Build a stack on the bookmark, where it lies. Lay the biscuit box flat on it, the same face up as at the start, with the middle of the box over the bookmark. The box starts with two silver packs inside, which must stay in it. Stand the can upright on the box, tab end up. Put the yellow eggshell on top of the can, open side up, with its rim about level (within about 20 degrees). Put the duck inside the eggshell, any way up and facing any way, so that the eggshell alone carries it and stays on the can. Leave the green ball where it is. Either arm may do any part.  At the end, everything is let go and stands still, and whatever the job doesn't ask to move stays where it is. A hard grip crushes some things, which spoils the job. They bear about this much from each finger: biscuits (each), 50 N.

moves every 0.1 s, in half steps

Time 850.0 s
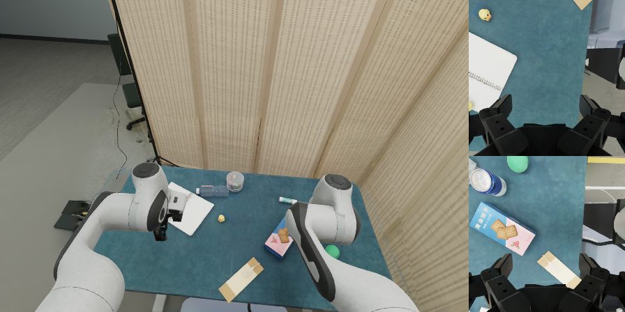C545 R572705346499600499490499400085e562620229 L444705355500600502495502400085e438621235

R503510514500494500460 L524512500500494498460
R508522527500490500460 L548522502497488494460
R516542551498478502460 L591544502495478490460
R524562570496470502460 L625564503493472487460
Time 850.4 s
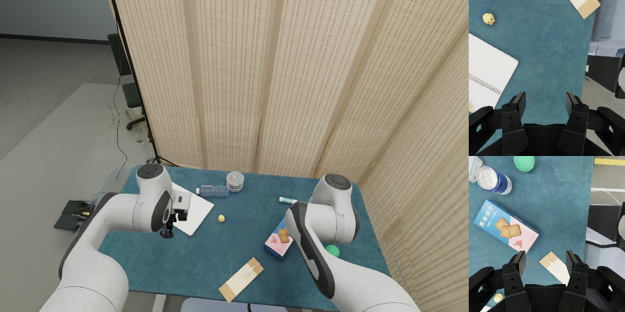C545 R573707349499600501496501400047e562619232 L451706355502600502502502400046e439621237

R530580588492464503460 L647582506489466485460
R533588602490460503460 L657592507485464483460
R533592610490458503474 L657596507483462483473
R534592614490458503489 L657594509483462483489
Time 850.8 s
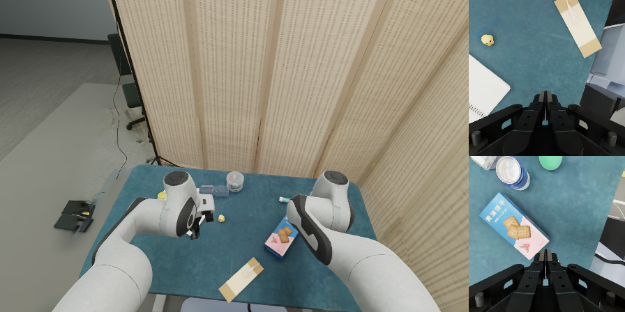C545 R577718361497600500514500401001e565614250 L473717356510599499520497402002e440617245

R536592613490456501500 L655592509483462485500
R534592614492456503500 L657590509481462486500
R532590614492456503500 L659586510479462484500
R530590614494458504499 L662584512479462484499
